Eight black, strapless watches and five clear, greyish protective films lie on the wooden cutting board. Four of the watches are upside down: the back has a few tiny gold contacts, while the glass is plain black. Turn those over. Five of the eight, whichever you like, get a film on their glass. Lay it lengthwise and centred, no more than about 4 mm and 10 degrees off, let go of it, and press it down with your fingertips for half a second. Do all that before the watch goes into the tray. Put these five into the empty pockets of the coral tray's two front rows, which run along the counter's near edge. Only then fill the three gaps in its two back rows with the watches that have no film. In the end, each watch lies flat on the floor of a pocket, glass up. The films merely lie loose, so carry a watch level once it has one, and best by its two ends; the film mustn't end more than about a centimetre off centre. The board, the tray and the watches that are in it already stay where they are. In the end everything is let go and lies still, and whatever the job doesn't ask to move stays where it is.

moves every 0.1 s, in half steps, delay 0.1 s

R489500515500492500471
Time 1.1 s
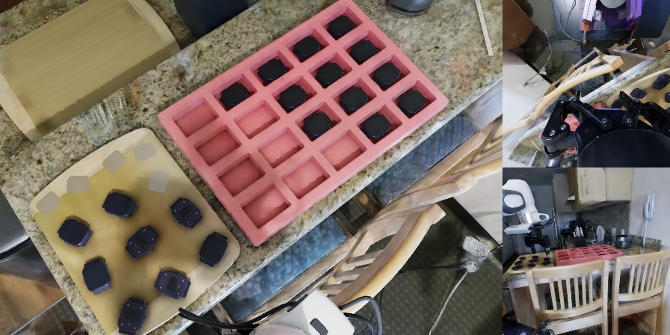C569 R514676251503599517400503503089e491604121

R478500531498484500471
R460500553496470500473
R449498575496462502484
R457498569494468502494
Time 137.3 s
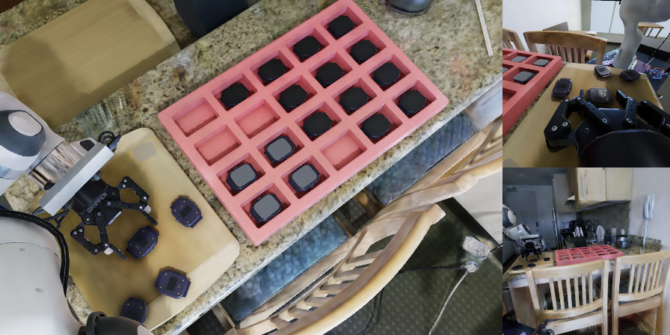C569 R455701289568548444436500423076e457625232

R500500500500500500479
R500500500500500500490
R500500500500500500494
R500500500500500500494
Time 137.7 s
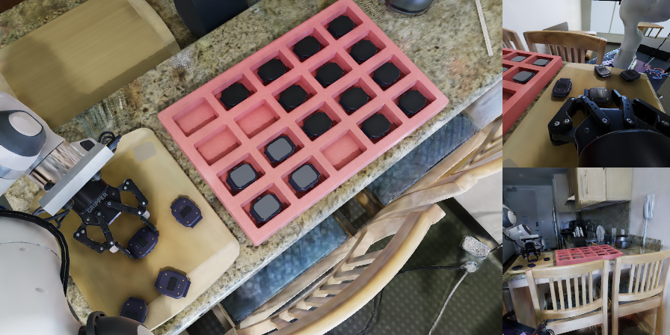C569 R455701289568548444436500423060e457625232

R500500500500500500494
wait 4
R500484502502500502490
R500468502504500504490
R500462502513500517490
R500458502522500530490
R502460504529500538490
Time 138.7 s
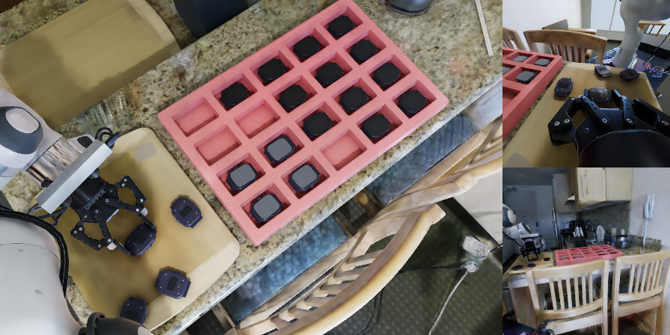C569 R454699290567551445436501423060e457624232

R506460498533500542490
R509466493533498542490
R507474490533498542490
R505484488533498540490
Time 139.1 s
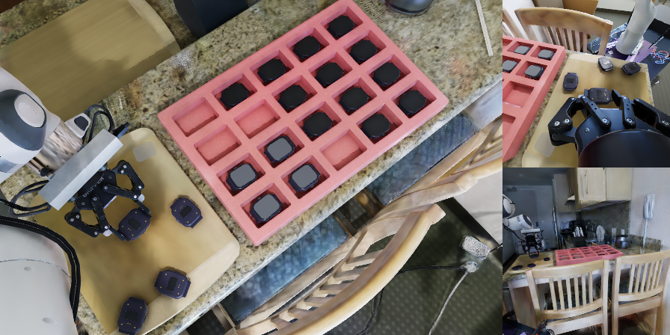C569 R452694297552574457436500423060e465611224

R503490488533498540490
R503494490533496540490
R503496490531496542490
R503498492531494542490
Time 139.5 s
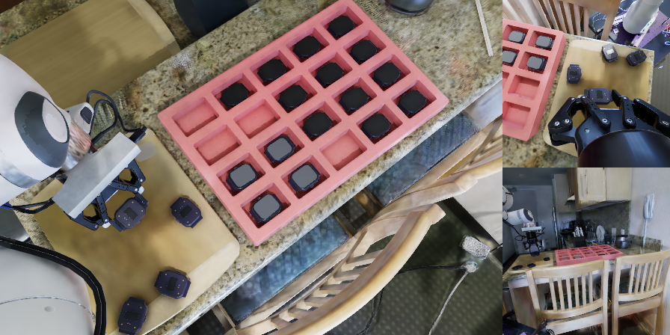C569 R451692301535589471435501424060e473600214

R503500492533494542490
R503502492533494542490
R501502492533494540490
R501502492533494540490
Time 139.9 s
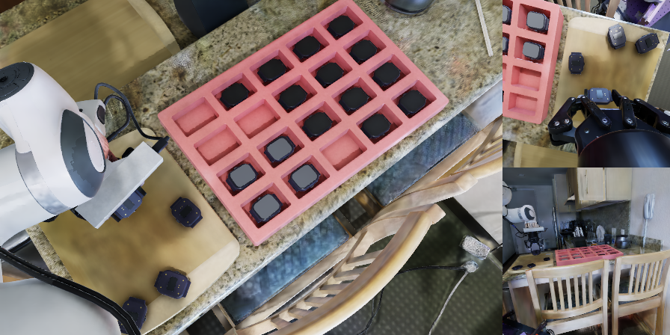C569 R449691305514598488435500424060e480593205

R500504494535494540490
R502504494535494540490
R504506494535494540490
R506506494535492538490
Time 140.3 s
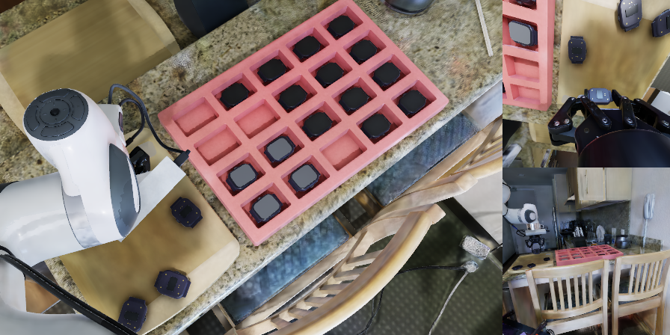C569 R447691310492600505434499425060e486589197

R506506496535492538490
R504508496536494536490
R504510498538494537490
R504512498538494535490
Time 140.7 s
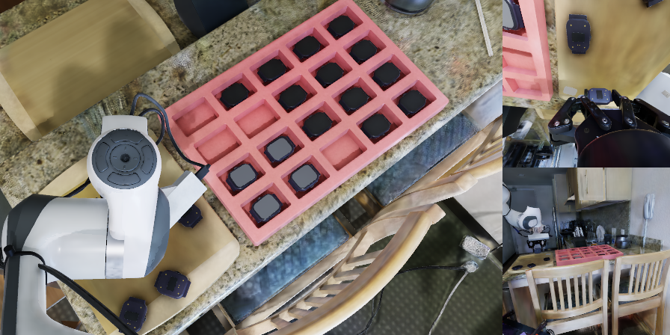C569 R445691314470593522435497424060e488588192

R504514496538494533490
R504518496538494533490
R504520496538496531490
R506524494538496529490
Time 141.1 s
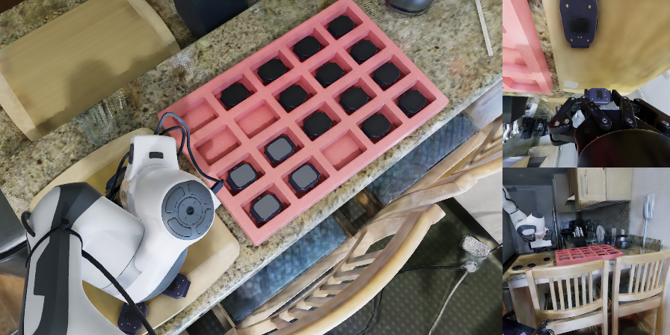C569 R444692317452580536435496424060e489588191

R508530495534496524490
R509530491527494518490
R505528488517492509490
R503526486512492505490
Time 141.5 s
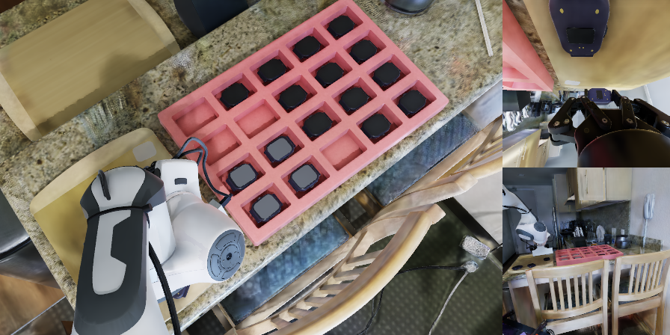C569 R444695318440563550434497424060e488588193

R501526484508494501490
R501526482506494500490
R503522482506494498490
R503518482504494498490
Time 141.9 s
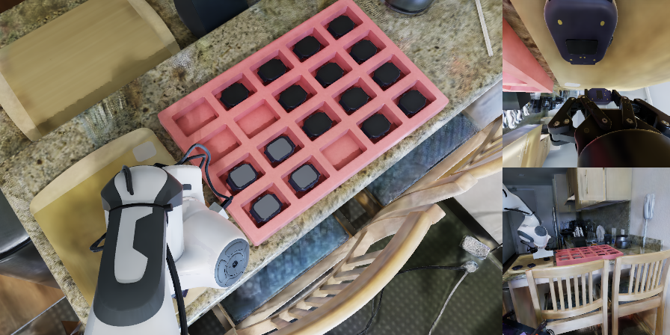C569 R444697319438559552435498424060e488589195

R505514482504494498490
R505510482502494498490
R505510482502494498490
R505510482502494498490
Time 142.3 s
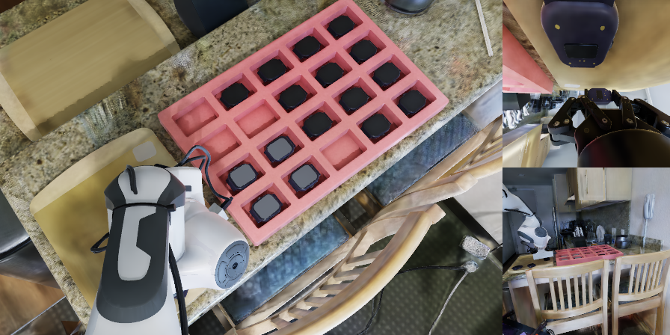C569 R444698319438559552435498424060e488589196

R505508482502494498490
R505506484
R503500490
R500496494
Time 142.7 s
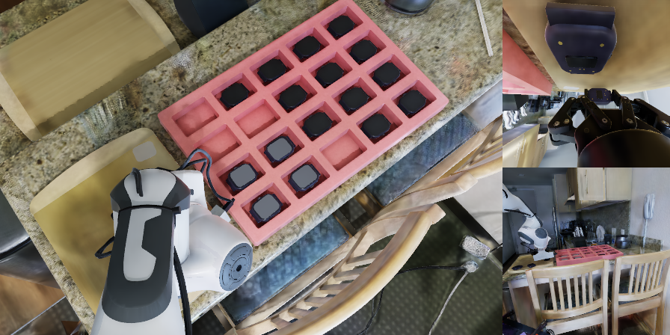C569 R444700317437559551437500423060e488589196

R500494496
R500494496
R500494496
R500496498
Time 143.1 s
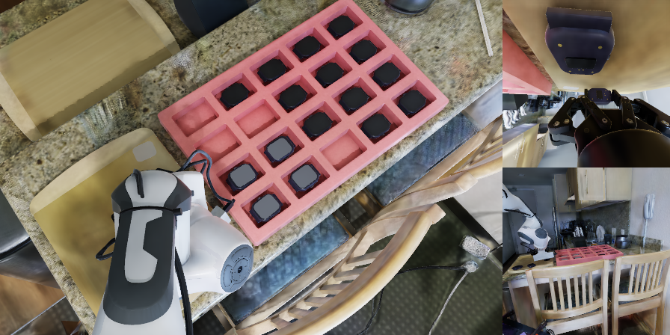C569 R444700317437559551437500423060e488589195

hold
hold
hold
hold
R500502500500500498515
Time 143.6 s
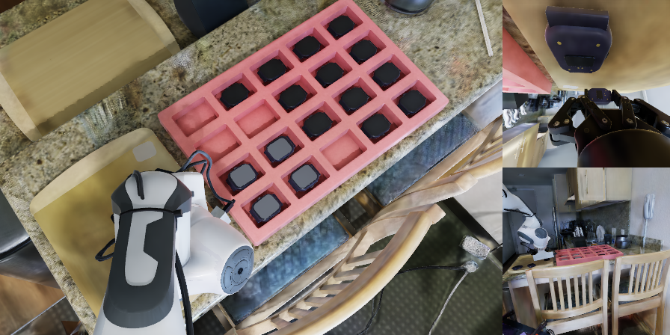C569 R444699316437559551437500422060e488588195

R500500500500500498515
R500484500498500498515
R500466500496502496506
R503458510487510485500
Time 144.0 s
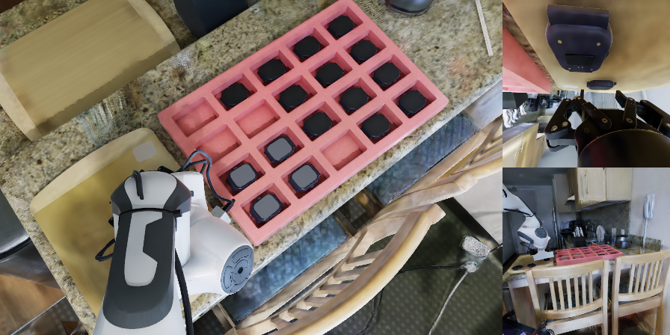C569 R444698316437559551437500422076e489588194

R507456520478518472500
R504464534470522466500
R495472544470524468500
R495484544478522474500
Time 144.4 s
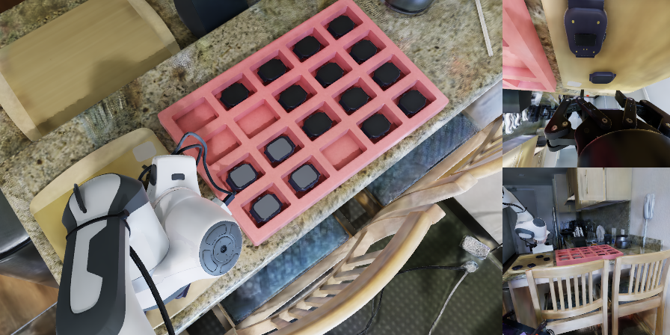C569 R447693317447572545434499425076e489587191

R498492552476524474500
R504500560474526470500
R505504569468528468500
R505508575464528468500
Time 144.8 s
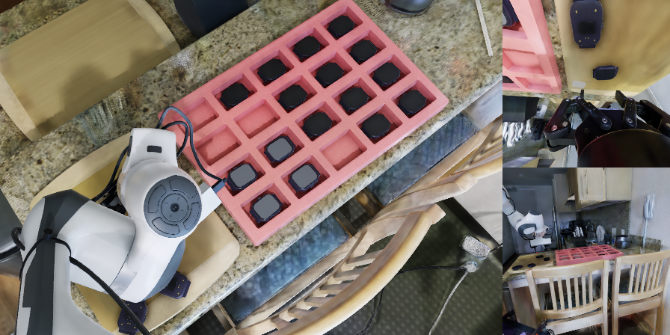C569 R447691320463584539428500431076e488588192

R509510579462530469500
R508512583462530469500
R501510572473522478500
R493514568477518480500
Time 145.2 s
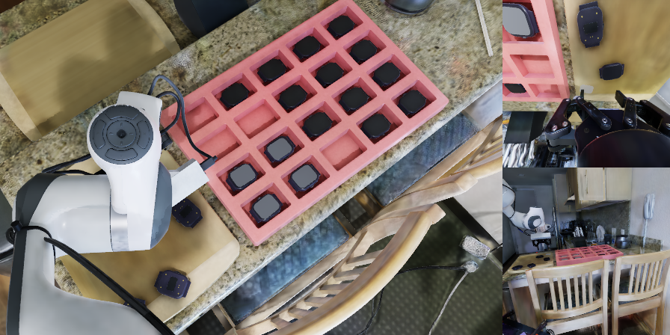C569 R450691326481595524420499440076e485591200

R490516559477516482500
R488516555477516482500
R487512551483514485500
R485514547485512485500
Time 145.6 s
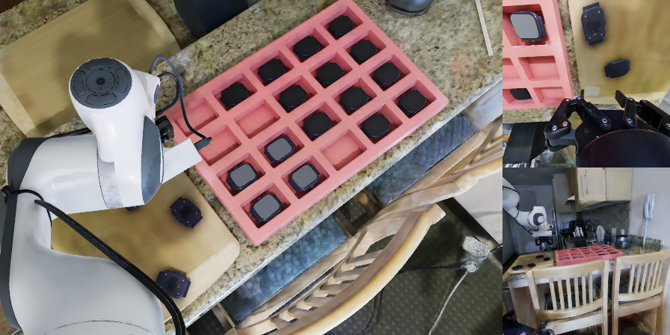C569 R452693330490599512416498446076e481595209

R485518541487512487500
R485518537485512487500
R485520537485512485500
R484516535489510487500
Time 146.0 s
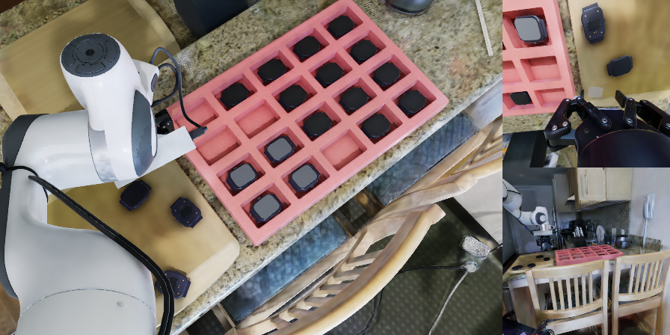C569 R452695332495600503413498451076e479599216

R482512533495506492500
R482508529498504494500
R482504525500504494500
R483502521
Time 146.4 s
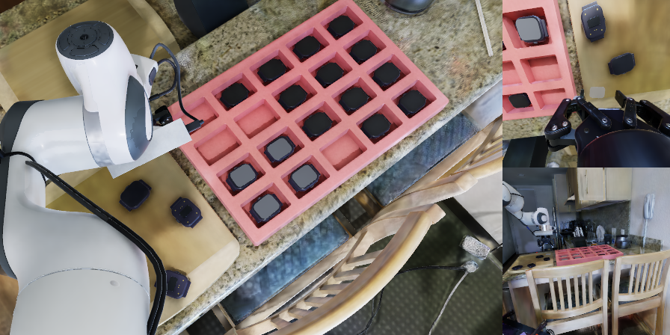C569 R452697334498600499412498452076e477602220

R483502519
R485502517
R489504511
R495502508
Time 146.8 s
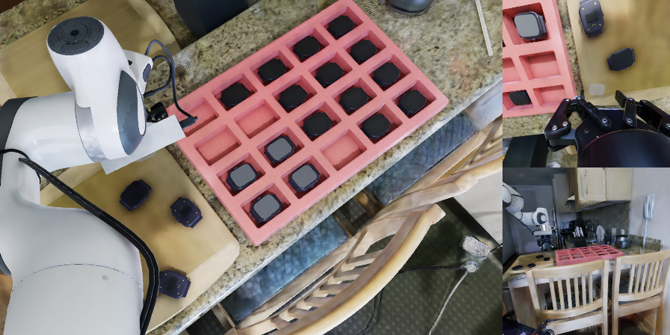C569 R450697336500600499411499454076e475604221

hold
hold
R504498498
R502498496
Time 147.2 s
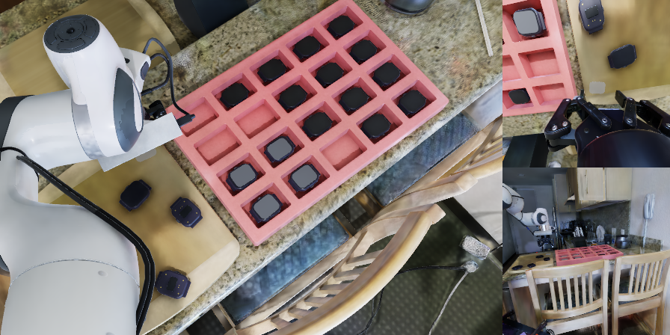C569 R450697337501600500411501454076e474605222

R500500496
R500500496
R500500496
R500500496
R500500496
R500500496
R500500496
R500500496
R500500496
R500500496
R500500496
R500500496
R500498496
R498498496
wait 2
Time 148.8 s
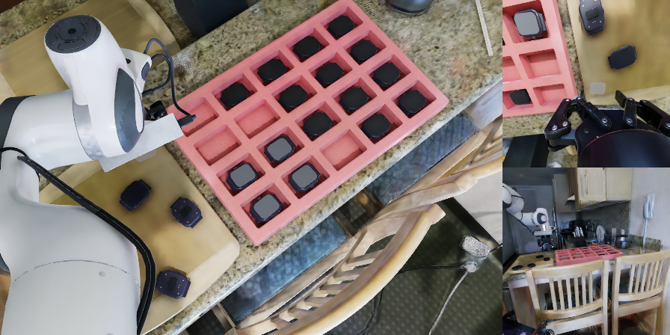C569 R450697337501600499411501454076e475605222

hold
hold
hold
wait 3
R502512504502500500485
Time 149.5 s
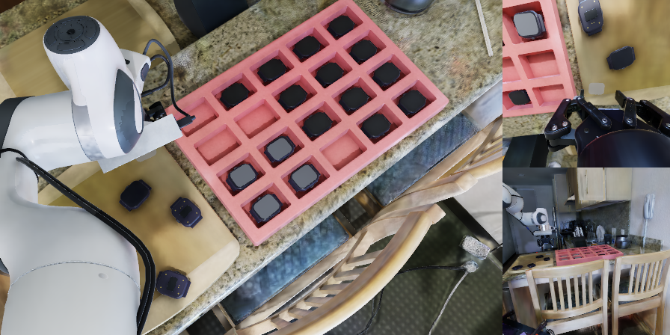C569 R450697336501600499411500454075e475604222

R504522504502500500485
R504530506502502500487
R502530506
R499524508
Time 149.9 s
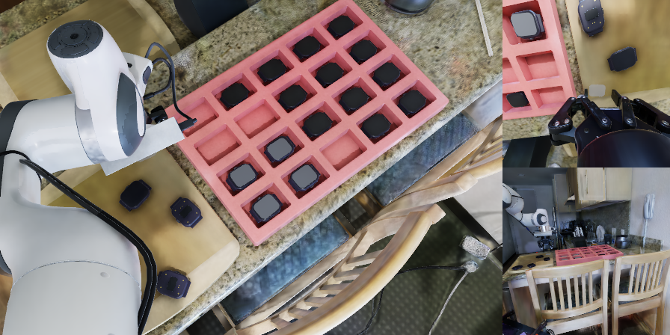C569 R450699336501600499411500454060e475604222

R497522510
R497524512
R497526514
R499528514
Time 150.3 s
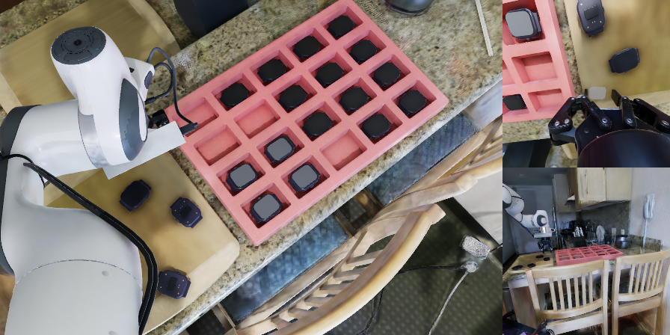C569 R451701335501600499411500454060e475604222

R499524514
R497518514
R497512514
R497510514
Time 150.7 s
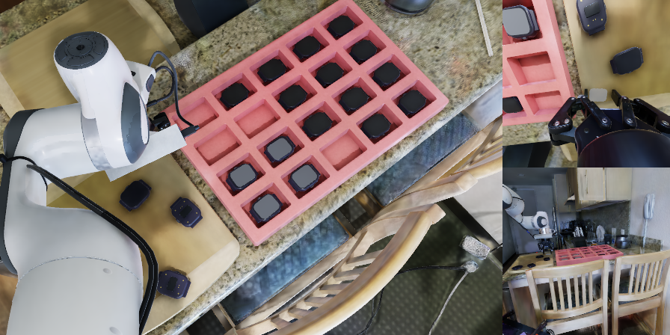C569 R451704335501600499411500454060e475605222

R497510514
R497510514
R497508512
R497506510
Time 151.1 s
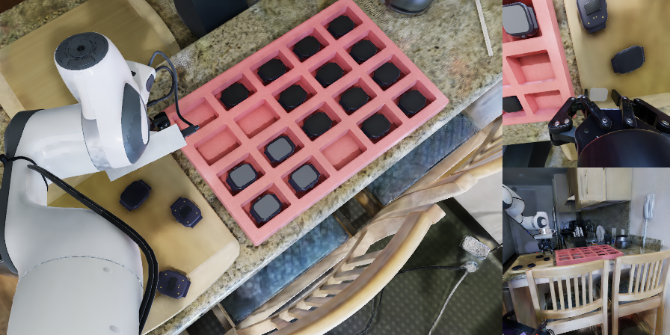C569 R451704336501600500411501454060e474605222

R497502508
R498500506
R498500506
R498500506
R498500504
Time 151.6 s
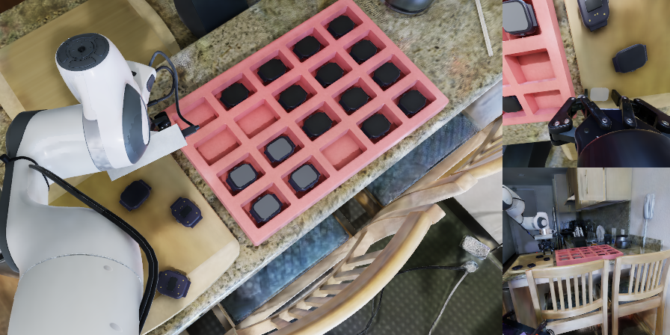C569 R451705336501600500411501454060e474605223

R496500504
hold
hold
hold
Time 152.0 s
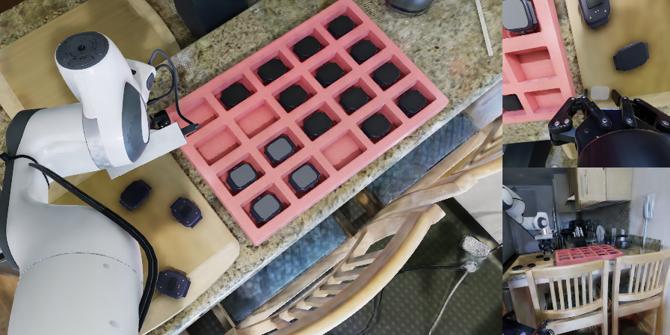C569 R451705337501600501411501454060e474606223

R498500496
R498500496
R500500496498500502470
R500500496498500502470
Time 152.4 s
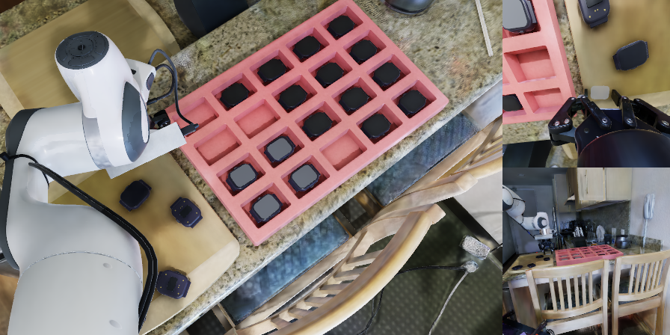C569 R450705338500600501411501455059e474606223

R502500496498500500472
R506504494498500498483
R508506495498500498488
R508506495498500498488
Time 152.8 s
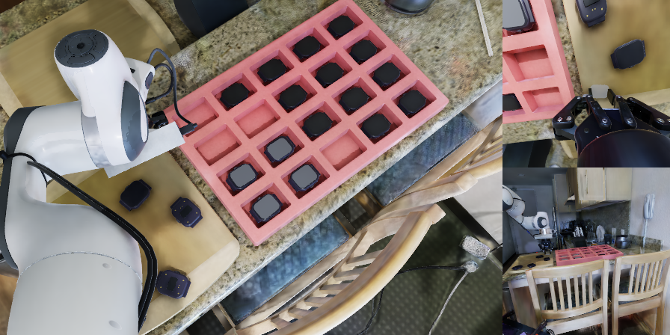C569 R449704338499600501411500455042e474606223

R508506495498500498488
R508506495
R508506495
R508506495
R508506495
R508488495
R508472495
R505448478498486498490
R500428464500472498490
R496428436502460498490
R496438412502454498490
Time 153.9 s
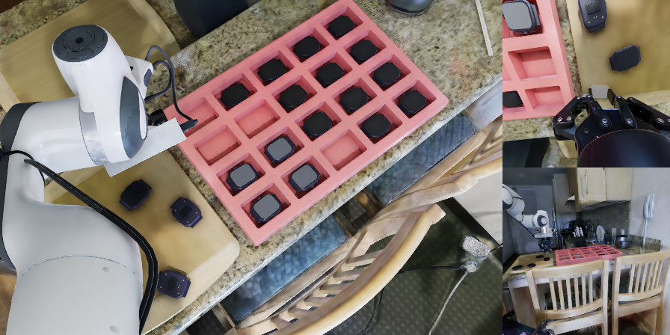C569 R449700336499600499414499450042e475604222

R502458412502462498490
R504476406502464498490
R506486412502466496490
R506490418504468496490
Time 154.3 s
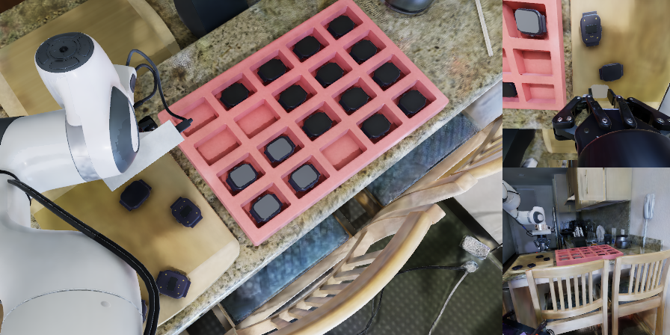C569 R448695326499600497424497436042e478599215

R504490436506474498490
R504496448508478499490
R505500458508480499490
R507504462508482497490
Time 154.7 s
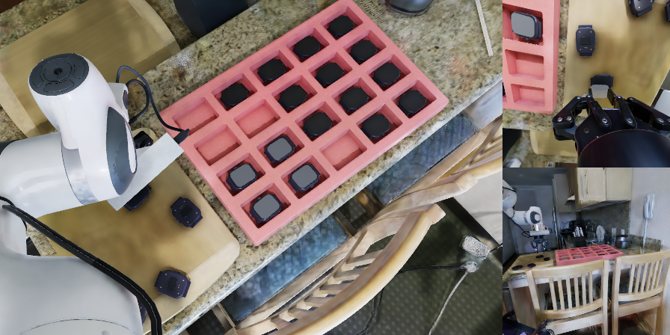C569 R447695318499600496431497428042e480595209

R506504468508484497490
R506504476508488499490
R505504484508490499490
R505506488508492499490
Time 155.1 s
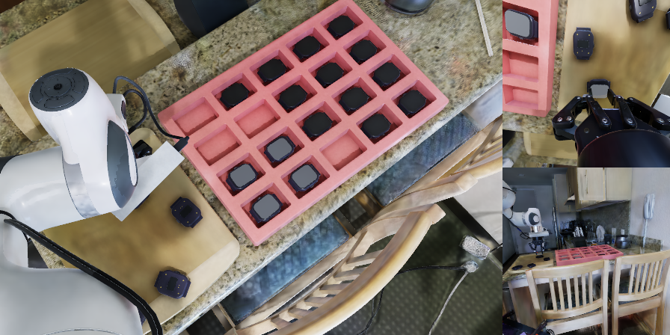C569 R447698315499600496434497425042e480594207

R505506490508492499490
R505502492508494499490
R504498494508494499490
R504494494508494499490
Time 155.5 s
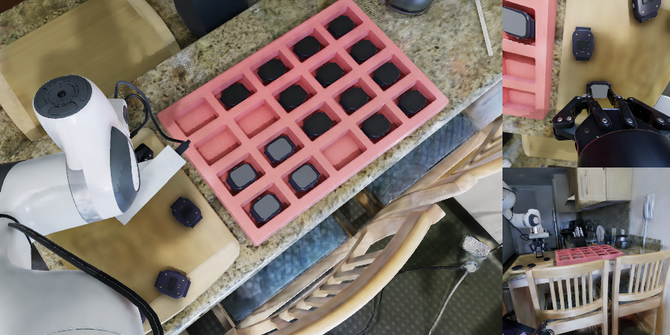C569 R447700314499600497435497424042e480594207

R502490494506494498490
R502490494506494498490
R502490494506494498490
R504492494506494498490
R504492494504496498490
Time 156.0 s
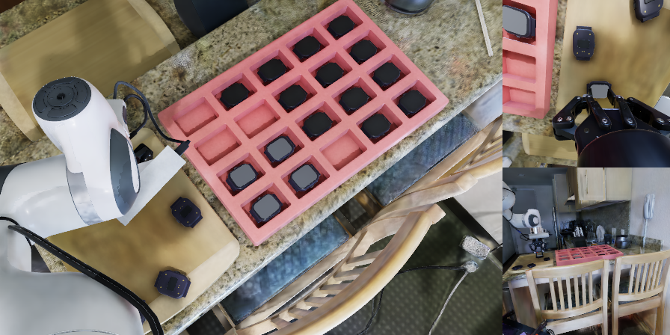C569 R447700314499600498436498424042e481594206

R504494494
R502498498
hold
R502502502
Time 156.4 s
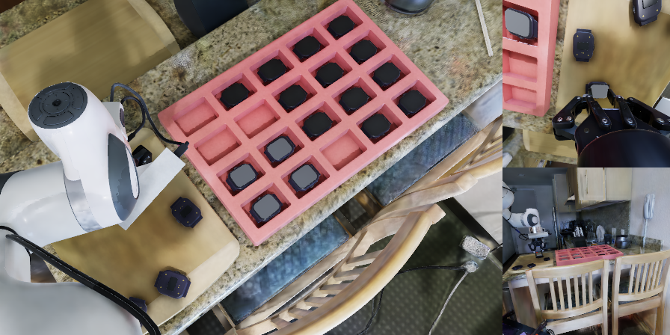C569 R448699313500600500437500423042e481593204

R502502504
R502502504
R502502504
R500502504
R500502504
R498502504
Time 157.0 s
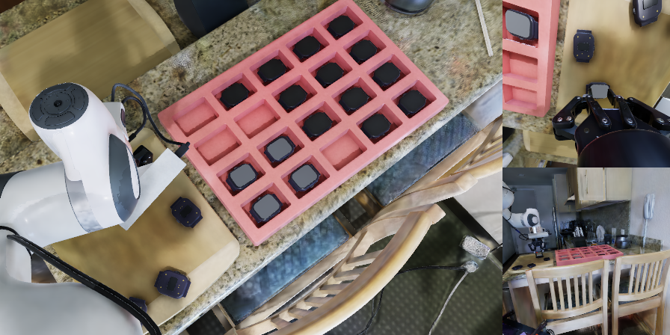C569 R448699313500600500437500423042e481593204

R498502504
R500502504
R500502504
R500502504
R498500504
R498500504
R498498504
R498498504
hold
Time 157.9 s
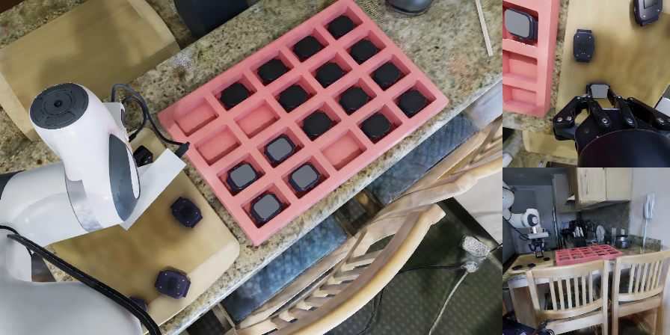C569 R448699313500600500437500423042e481593205

hold
hold
hold
hold
R500498498500500500514
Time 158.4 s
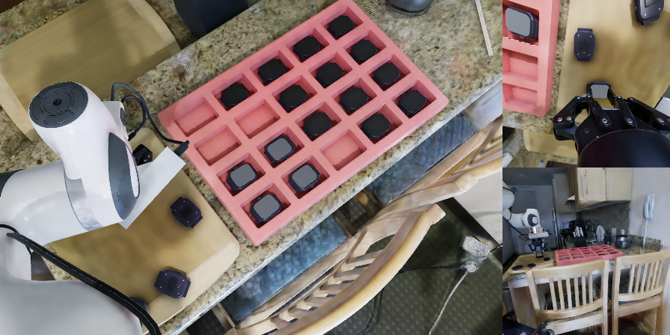C569 R448699314500600500437500423042e481593205

R500498498500500500510
R500494498500500500510
R500490498
R500490498
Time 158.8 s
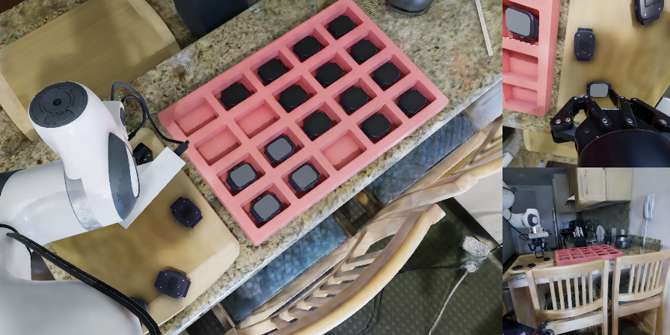C569 R448699314500600500437500423052e481593205

R500492496
R502494494
R503496492
R503496492
R503496492
R503496492
R502496494
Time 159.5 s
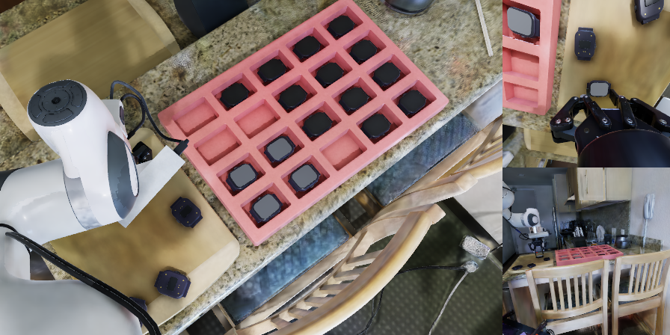C569 R448698314500600500437500423052e481593205

R502496496
hold
hold
hold
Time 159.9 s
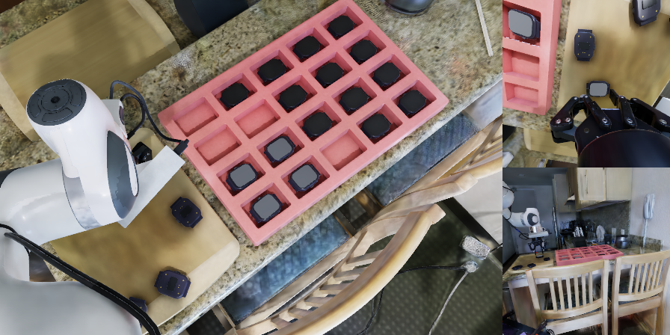C569 R448698314500600500437500423052e481593205

hold
hold
R502504498500500500467
R506506496500500500467
R506514496500500500469
